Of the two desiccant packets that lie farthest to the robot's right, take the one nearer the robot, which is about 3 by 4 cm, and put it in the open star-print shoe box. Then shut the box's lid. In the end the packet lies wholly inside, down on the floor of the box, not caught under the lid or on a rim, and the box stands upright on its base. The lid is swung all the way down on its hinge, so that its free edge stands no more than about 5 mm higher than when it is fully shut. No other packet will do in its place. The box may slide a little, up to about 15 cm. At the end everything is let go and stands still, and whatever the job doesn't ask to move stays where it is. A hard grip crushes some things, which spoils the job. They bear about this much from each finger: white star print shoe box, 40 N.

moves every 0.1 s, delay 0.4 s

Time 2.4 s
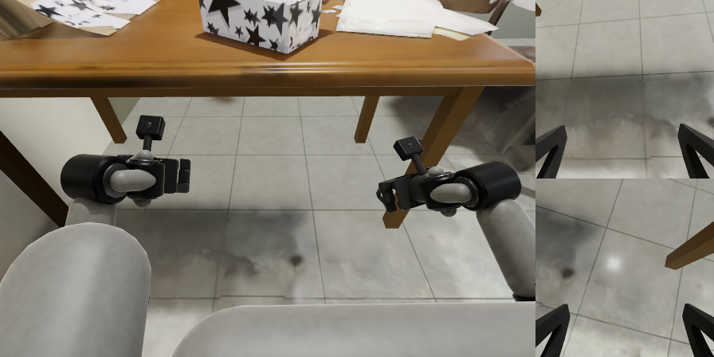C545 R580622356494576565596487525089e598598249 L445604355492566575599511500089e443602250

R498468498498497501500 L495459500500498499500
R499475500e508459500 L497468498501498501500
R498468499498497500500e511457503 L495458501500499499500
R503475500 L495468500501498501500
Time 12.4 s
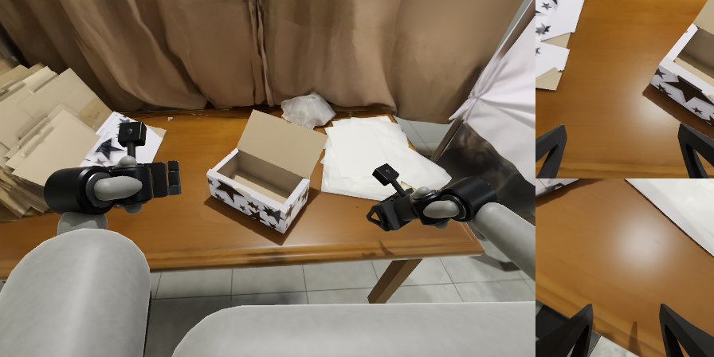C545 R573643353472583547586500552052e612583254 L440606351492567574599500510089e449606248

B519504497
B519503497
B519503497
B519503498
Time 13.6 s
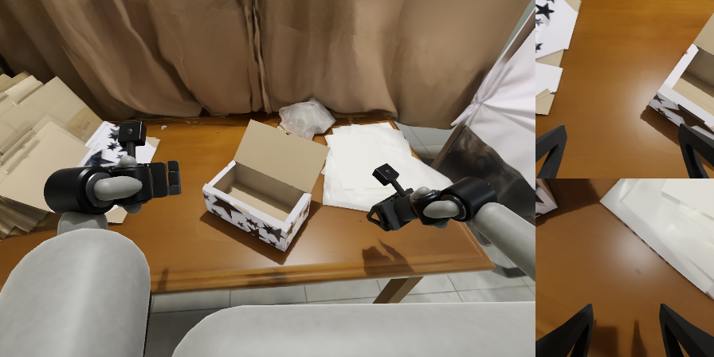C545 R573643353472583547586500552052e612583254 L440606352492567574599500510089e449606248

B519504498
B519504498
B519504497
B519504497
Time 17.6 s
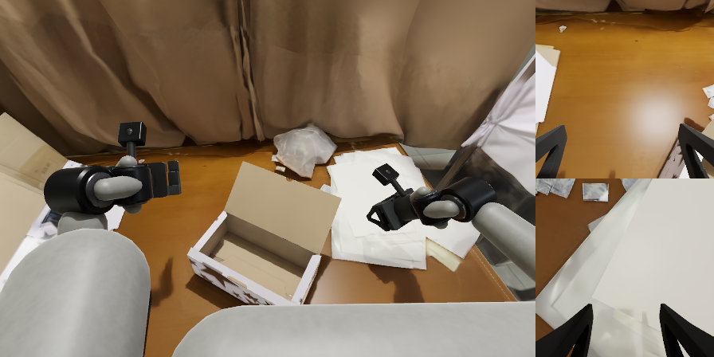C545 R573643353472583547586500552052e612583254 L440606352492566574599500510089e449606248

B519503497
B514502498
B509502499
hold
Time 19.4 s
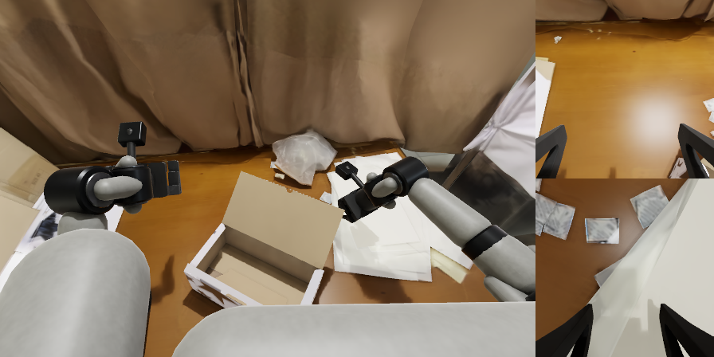C545 R556652362478592533586502552052e596587275 L440606352492566574599500510089e449606248

R485506509496500498500
R491504507497500498500
R492502507
R493502506499499499500
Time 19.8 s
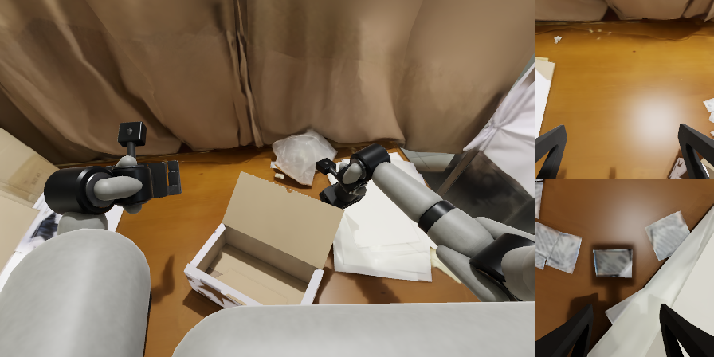C545 R547656369484595525586501551052e584585287 L440606352492566574599500510089e449606248

R495504504498500499500e491490511
R494504504
R495501507499500499500
R495502506
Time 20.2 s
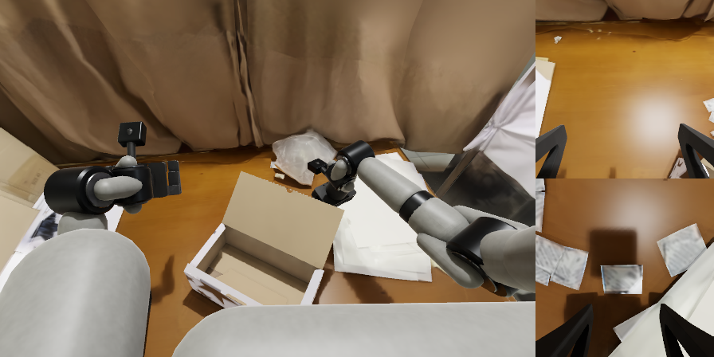C545 R544659371486597521586501551052e577583292 L440606352492566574599500510089e449606248

R495500505
R496499503
R500499502
R501499501
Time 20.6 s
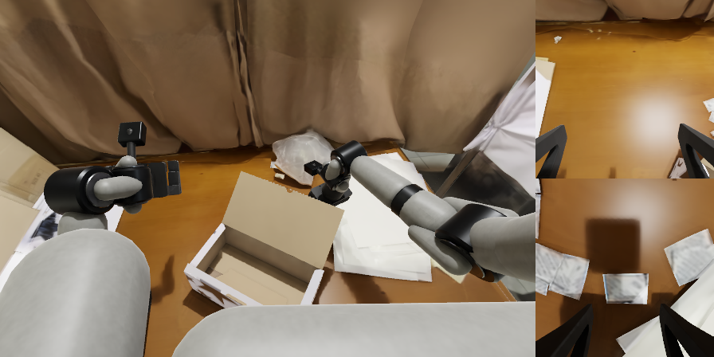C545 R542661372488598518586501551052e574580295 L440606352492566574599500510089e449606248

hold
hold
hold
hold
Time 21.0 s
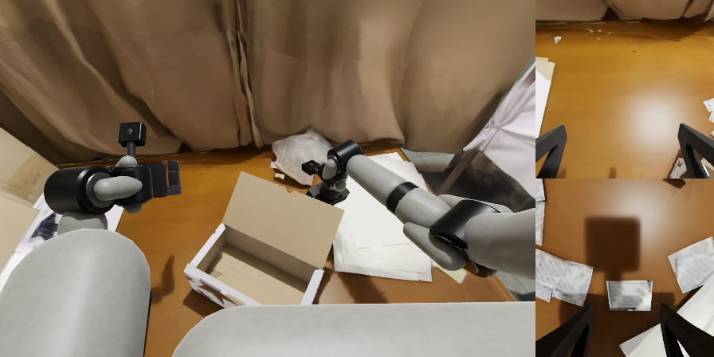C545 R541662373488598518586501551052e572580296 L440606352492566574599500510089e449606248

hold
R501502501
R501505502
R501505501499500499500
R499505500
R498505502
R499506501
R500506500
R500505500
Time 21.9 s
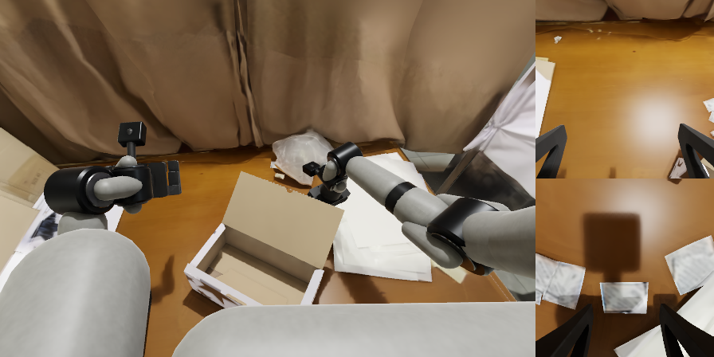C545 R542664373489598518586501551052e571579297 L440606352492566574599500510089e449606248

R499504499
R499503500
R499504500
R499504499
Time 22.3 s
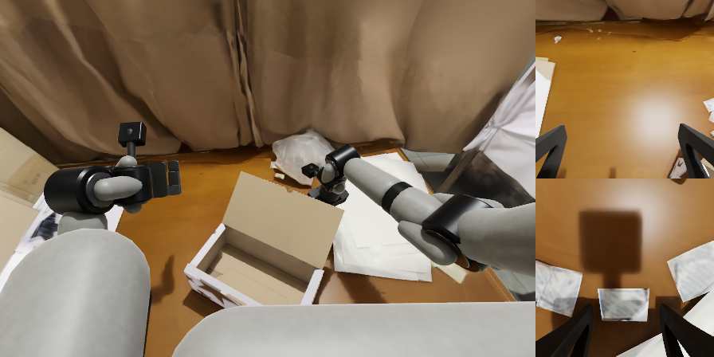C545 R542666374489598518586500551052e569579298 L440606352492566574599500510089e449606248

R500500500
R500500500
hold
hold
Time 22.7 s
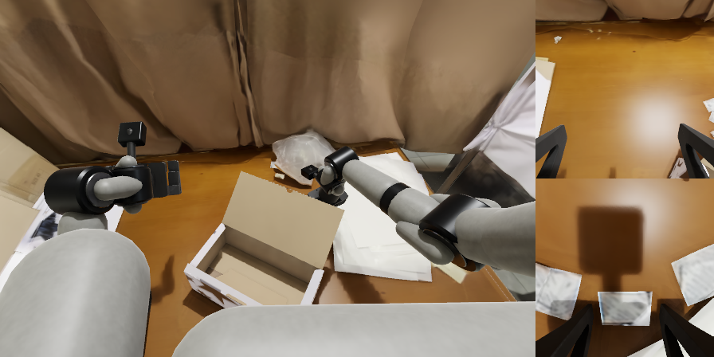C545 R541667374489598518586500552052e569579298 L440606352492566574599500510089e449606248

R500501499500500500495
R500502499500500500495
R500501500500500500492
R500500500500500500492
R501500500500500500492
R501501500500500500492
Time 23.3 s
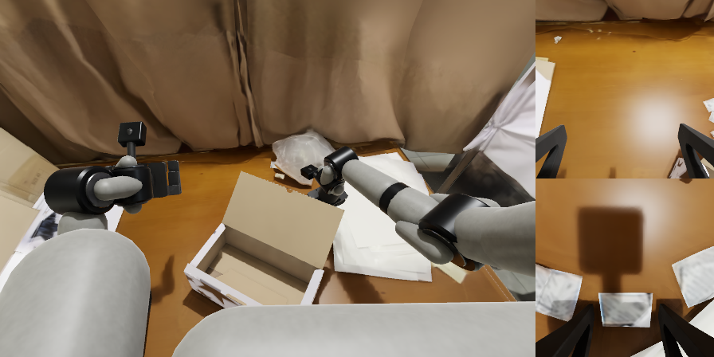C545 R541667374489598518585500552049e568578298 L440606352492566574599500510089e449606248

R500500500500500500493
R501500499500500500495
R501500500500500500495
R500500499500500500506
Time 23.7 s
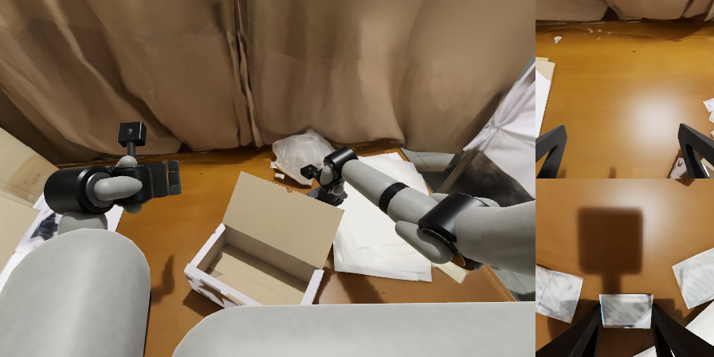C545 R541667374489598518585500552039e568578298 L440606352492566574599500510089e449606248

R499501500
R500504500
R499504500
R500500500
R500500500
hold
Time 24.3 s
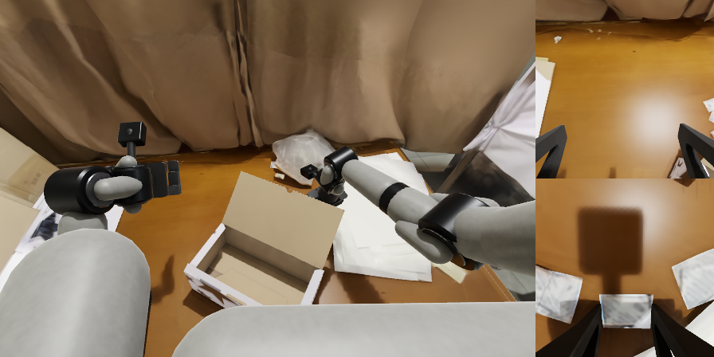C545 R541667374489598518585500552038e568578298 L440606352492566574599500510089e449606248

hold
hold
hold
hold
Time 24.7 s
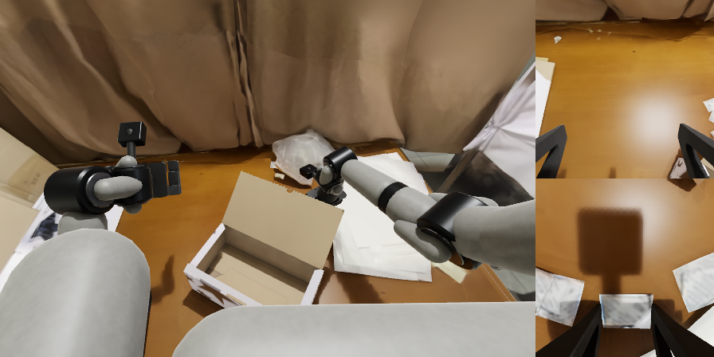C545 R540667375488598518585500552038e569579298 L440606352492566574599500510089e449605248

hold
R508489493501500501500 L504500501499505497500
R515478487503499502500 L508501503499510494500
R521479485 L509502503499510494500
R528490479502500500500 L507501503500509495500
R526494473502499502500 L510501503500511494500
R528494471502499502500 L508501503500511494500
R531492471502500501500 L509502503499511494500
R526487471503500501500 L508502503499511494500
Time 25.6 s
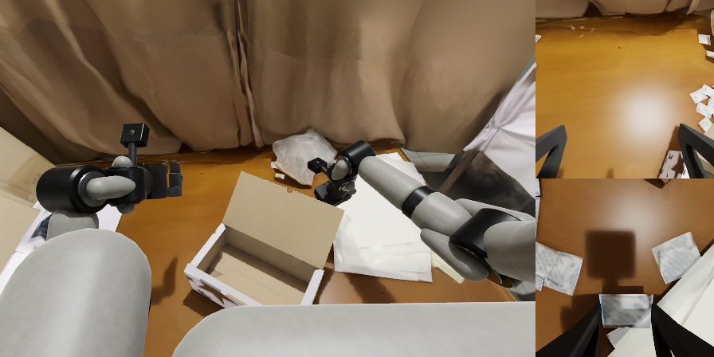C545 R545659372486596523585500553038e580581292 L443607352505568573600494500089e444603247

R521487470503499502500 L508502503499511494500
R517487468504497503500 L508501503500511494500
R514485466506495504500 L509501502500511493500
R510483468506495504500 L509502502499511494500e478479498
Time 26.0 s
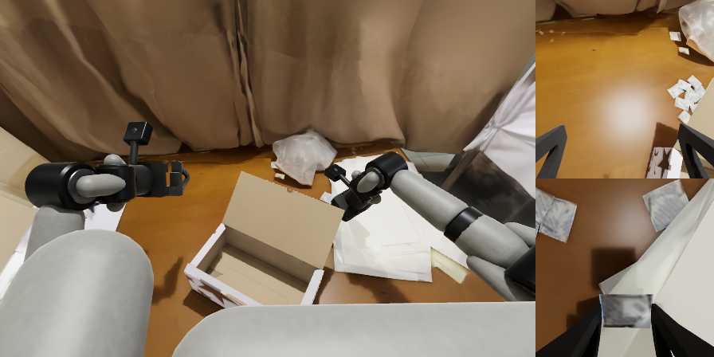C545 R554655362482595527584501554038e595583280 L447607354521567571598485485089e438599246

R506483467506495504500 L509503502499511494500e478478500
R501481467506494504500 L509503502499511494500
R498482466505494504500 L511502501499511494500
R495483466505494504500 L510502502499511494500
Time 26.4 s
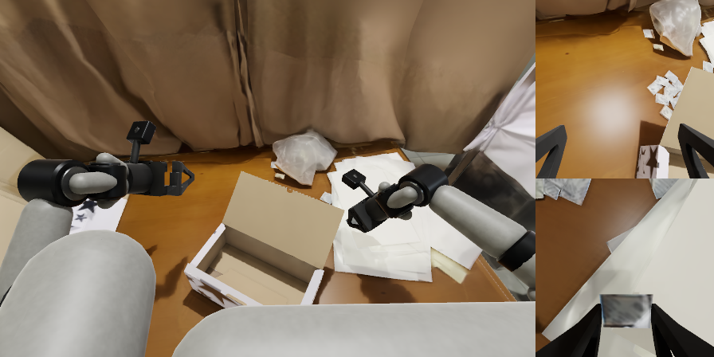C545 R560648350476591533582501557038e608581267 L450608355537564567593477471089e431593245

R491483466506493505500e524455484 L510501503499511494500
R488485465505493505500e522444494 L508501504500510495500
R488487466504493503500 L509500504500511495500
R484486468503492502500 L510501504500511494500
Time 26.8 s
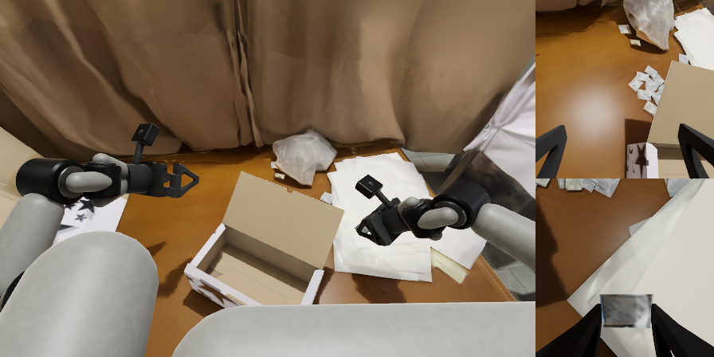C545 R561640339467586539578501563038e618572255 L454610355552561559585468458089e424587245

R481484470502492503500 L509500504500511494500
R480477485507492503500 L509499504500511494500
R476478489508492503500 L509500504500511495500
R472484482505492504500 L509499505501510495500
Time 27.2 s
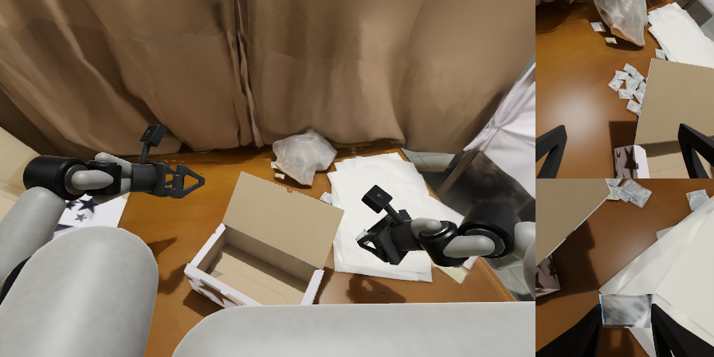C545 R555634326458580542572502569038e625553253 L458612356565557550575461447089e421582248

R467487485504492504500 L509499505501510494500
R463487490505493504500 L510500505500511494500
R462489490504493505500 L510500505500511494500
R462494492502497502500 L511497506501511494500
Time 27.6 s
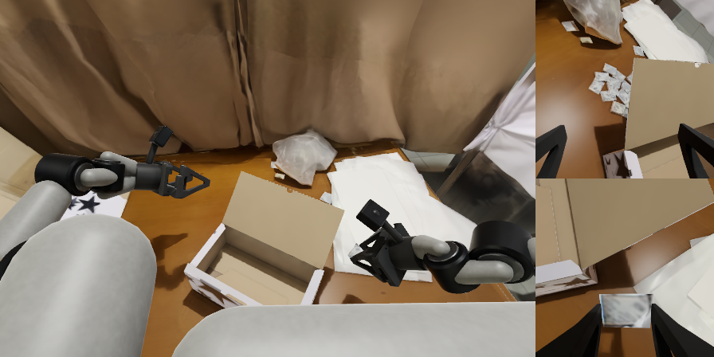C545 R547630316450577540564502577038e624541255 L463613357577551539563454437089e419578253

R462497497500500499500 L511498506501511493500
R457497497499501500500 L512499505501510493500
R457498500498501500500e481536524 L512499505501510493500
R459502500e476561506 L512499505501511494500
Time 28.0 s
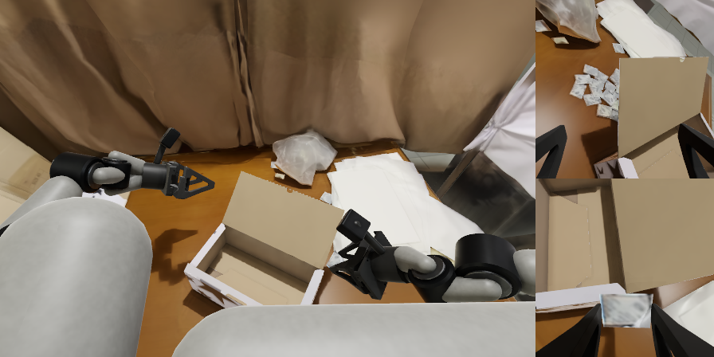C545 R535627311444573539557500582038e623546256 L466616358585545526549449429089e419575259

R464501506500500499500 L511499505500510494500
R473499500 L508496505501507496500
R474502488496500502500 L507496504501506496500
R482500500 L506497503501506496500
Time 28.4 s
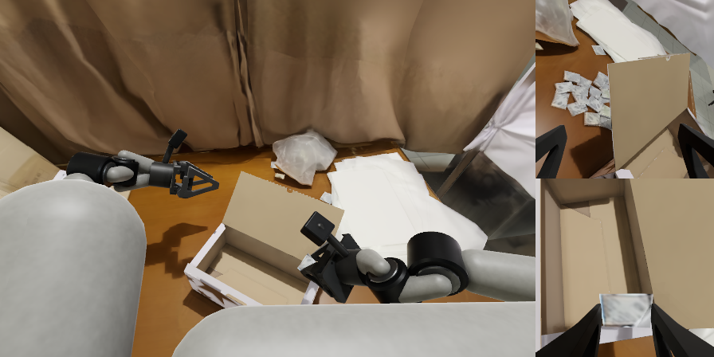C545 R520628310446575539559500581038e617562261 L470618359592537514534445423089e423576266

R480498503500501501500 L506499502500505497500
R483499499 L506498502500504498500
R489500502500501499500e480522493 L505497502500504498500
R491501502e481520492 L504497501501504498500e502492509
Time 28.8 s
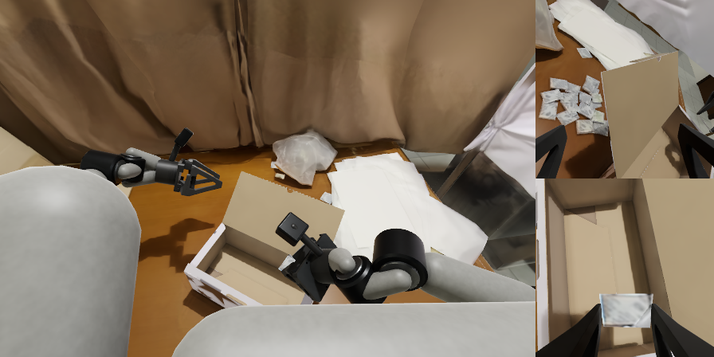C545 R511630311448576538559500581038e608582258 L473618360595532505523444420089e426576271

R489499499 L504498501501503498500e501491508
R490498499 L502497502500503498500
R492501500499500500500 L500497502
R494501500e483514491 L503495502501503498500
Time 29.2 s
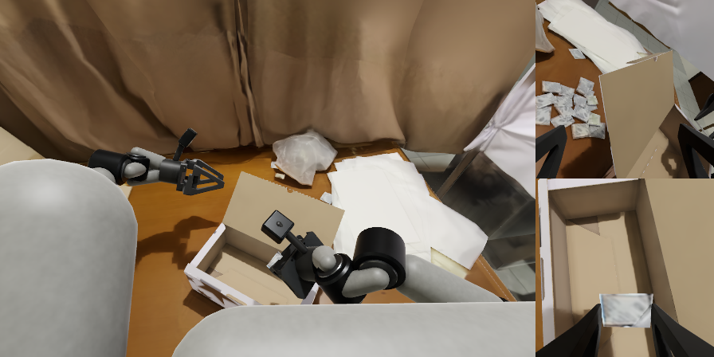C545 R506630312449576539560499580038e601591256 L475619361596529500518443420089e428576275

R496499500e487512491 L503496501
R496498496 L501497501
R498496499 L500497500
R499496499 L500497500e498495502
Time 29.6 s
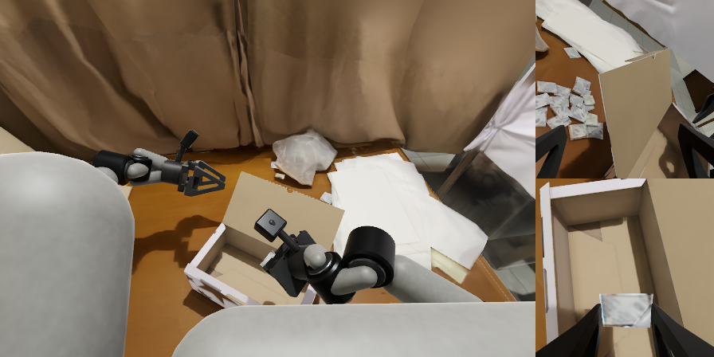C545 R503630313449577539561500580038e596595255 L476620361596528497514442420089e429574277

R499496499 L500497500
R499496500 L500497501
R499498499
hold
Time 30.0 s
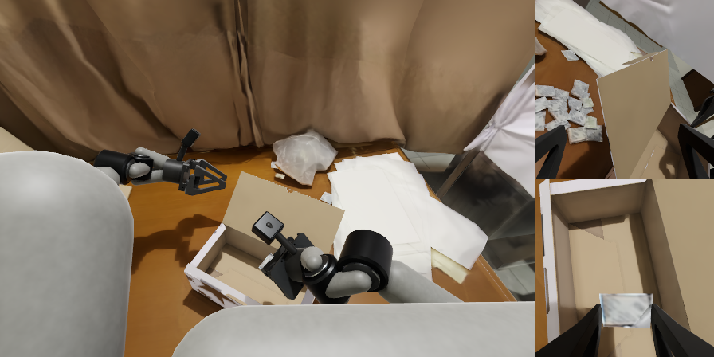C545 R502631312449577538561500579038e594598253 L476619361596527496513443419089e429574278

hold
hold
hold
hold
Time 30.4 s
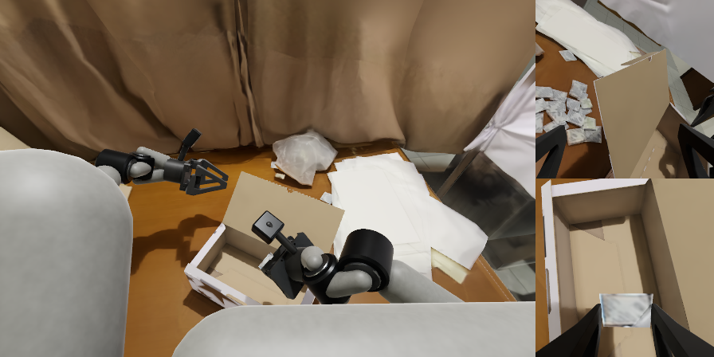C545 R502631312449577539561500579038e593598253 L477619361596527495512443419089e429573278

hold
R496508505502500497500 L504501500
R492517510504500495500 L509503500
R491523514506501494500 L513504500
R491521515506501494500e481510499 L516505500
R490519515507500495500e479512497 L516505499500499500500
R488521511505500495500 L515505499e500499501
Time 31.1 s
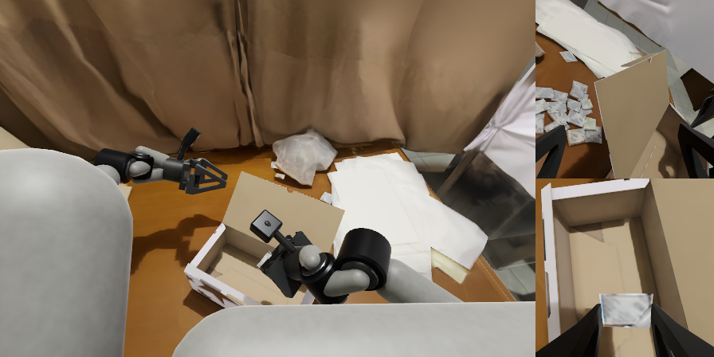C545 R501632313450577539560499580038e592598254 L477619361596527496512443419089e429573278

R489525507504500495500 L514506498e501498501
R489522509504500497500 L513506499
R490519510505500498500e483509492 L511504502
R491520509505500498500e482510489 L513504501
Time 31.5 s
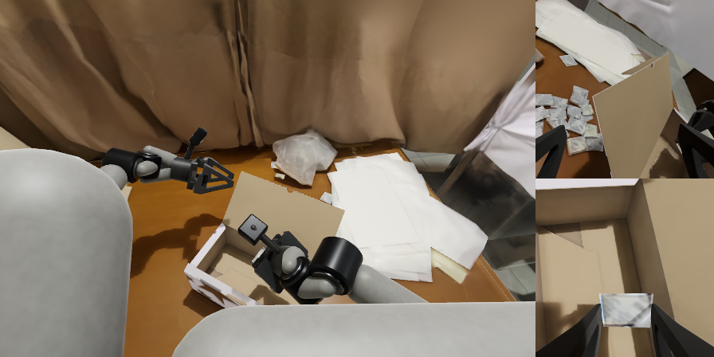C545 R498640320457577547561486578038e585602255 L482619362596527496512444418089e430574279

R488522502 L515504500
R492522503501500499500 L516504499
R494517507 L516505499
R494514507e485506492 L515505499
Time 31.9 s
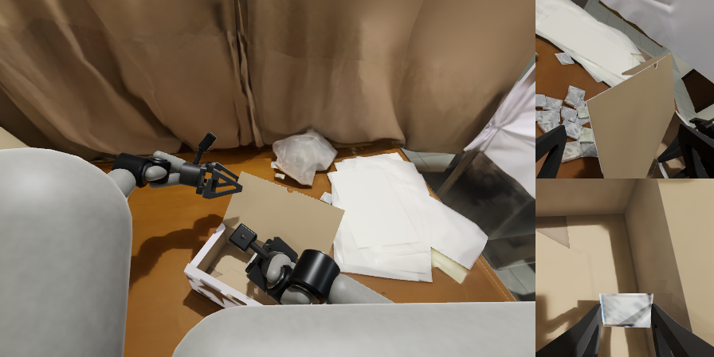C545 R494649323461577551559478577038e580604255 L486622361596527496513443419089e431574279

R494514507e485506490 L515507498
R493517503 L515507498
R495512500500500500515 L510506498
R500504502500500500515 L505504498
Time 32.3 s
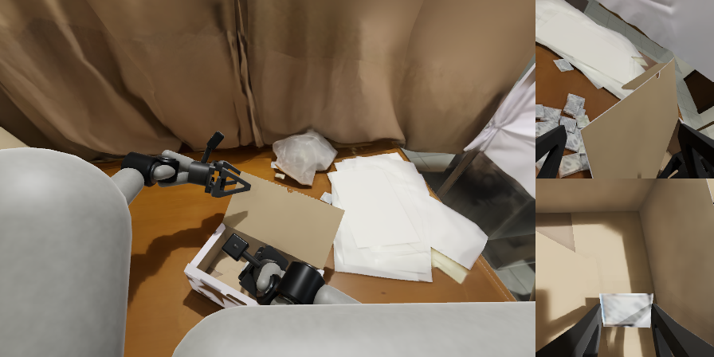C545 R490656324462576552559477577038e575606253 L491622362596527497513444418089e432575279

R501500502501500500511 L502503499
L502503499
R501501502 L501504499
R501500502 L501504499
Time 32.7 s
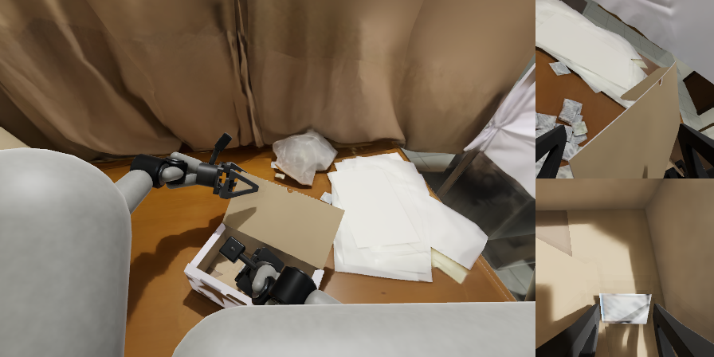C545 R488661325462577552559477577046e571608251 L495623361597526497512444418089e433577280

L501502499
R504492499 L502501499
R507485496
R509480494
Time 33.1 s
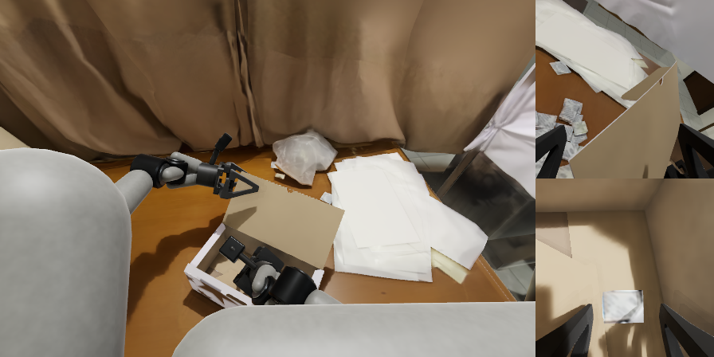C545 R488661325462576552559477577052e571608251 L495623361596526497513444418089e433577280

R510482492
R508483489497499500500e507499492
R507482490496499501500e506499493
R507482490496500502500
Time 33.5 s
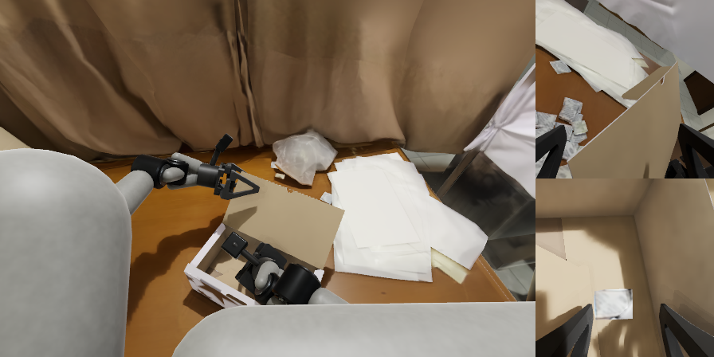C545 R490657326462575554560476576052e572607251 L495623361596526497513444418089e434577280

R508484489496500501500
R509482486494499503500
R510479485493498505500
R511477483493497506500
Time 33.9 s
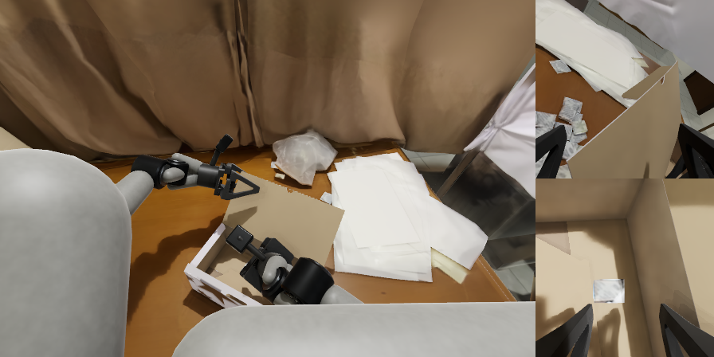C545 R493648324461576552560478577052e576607249 L495623361596527497513444418089e434577280

R514479483493498505500
R515481481493498506500
R515482480492497506500e542475517
R519486480495497505500
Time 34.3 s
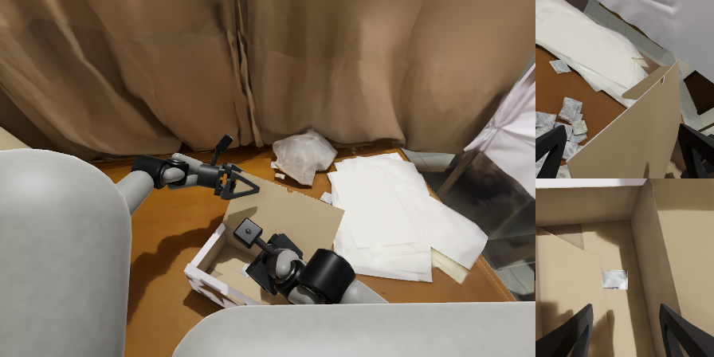C545 R497639319455576546560487579052e581605248 L495623361596527497513444418089e434577280

R526485485501498503500e569433540
R534491487503499500500
R532497482502498501500
R532497484502498501500
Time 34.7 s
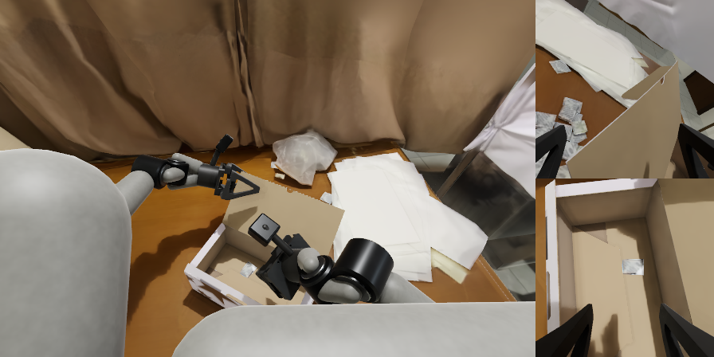C545 R501631312446575537558501581052e592599248 L496623361596527497513444418089e434577280

R531496484502498501500
R530495484503498502500
R529495483503498502500
R520499490
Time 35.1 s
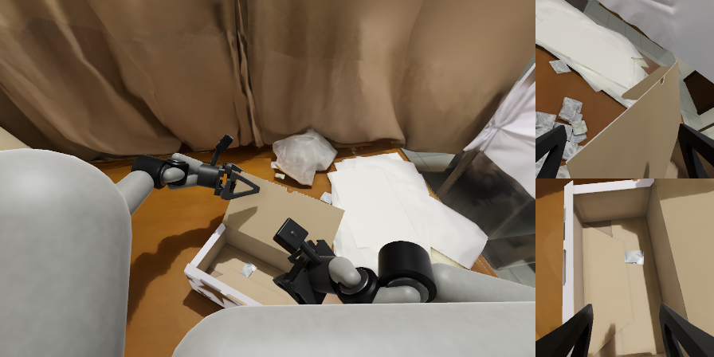C545 R510626306440570539556502583052e613574258 L496623361596527497513444418089e434577280

R517499491501499500500
R514496489501499503500
R518498486e502467495
R511499492500499500500e499477500
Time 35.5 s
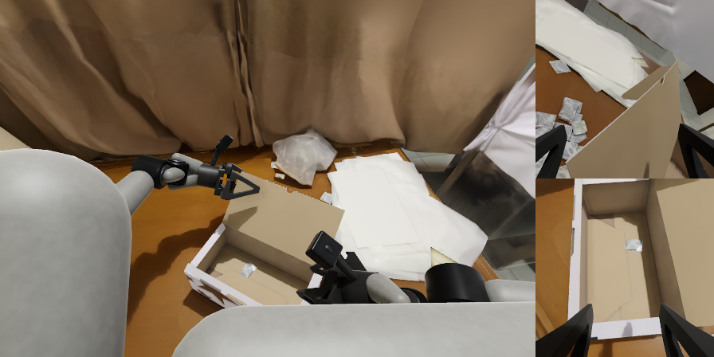C545 R520624300437567540554501584052e621553257 L496623361596527497513444418089e434577280

R510498498
R509497499502499501500
R510499494
R509501492500500501500
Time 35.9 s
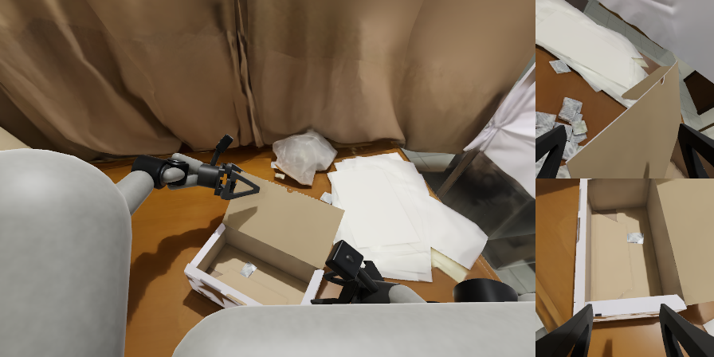C545 R525623295435564540553502585052e622543254 L496623361596527497513444418089e434577280

R508500493
R508501493e497487500
R507501492499499500500e497486501
R506498500
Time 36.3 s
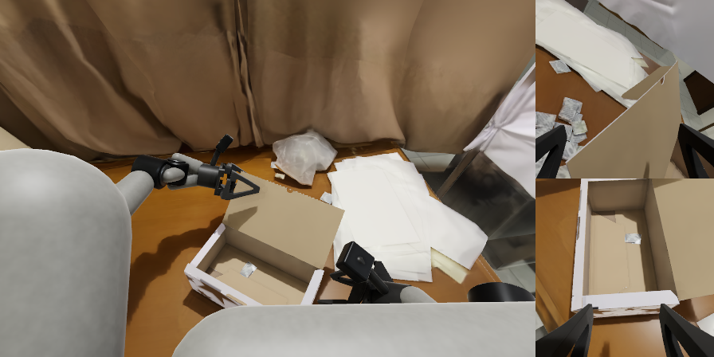C545 R528622295433562541552500585052e622538253 L496623361596527497513444418089e434577280

R502497504
hold
hold
R500501498
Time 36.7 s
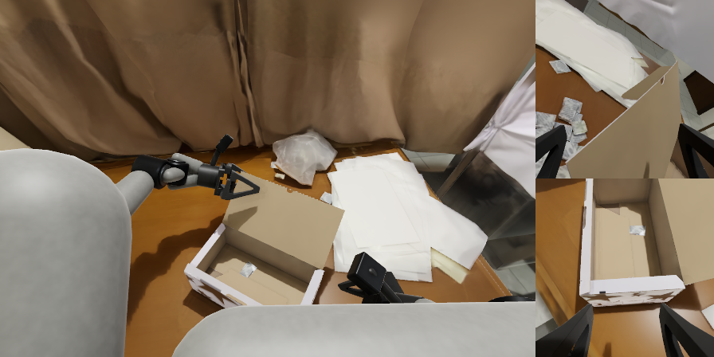C545 R531622292433562540552501585052e621534253 L496623361596527497513444418089e434577280

R500501498
hold
L495491493503501501500
L491482485506503502500
L486479481508503503500
L483482481509502503500
L483484478508502502500
